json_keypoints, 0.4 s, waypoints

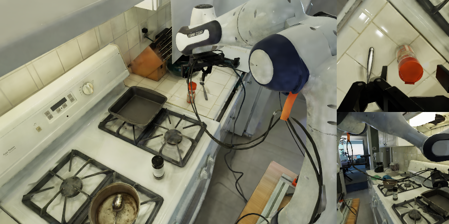R 588 -325 149, 1 -2 -100, 59 81 -1, 74. Camera 158 390 781, 45 -54 -71, -76 -64 1
{"arm": {"points": [587.6, -322.4, 269.1, 560.6, -362.8, 149.8, 616.0, -286.8, 148.6]}}

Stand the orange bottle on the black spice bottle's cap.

{"arm": {"points": [606.7, -333.2, 258.1, 579.9, -372.2, 138.3, 632.6, -294.4, 138.0]}}
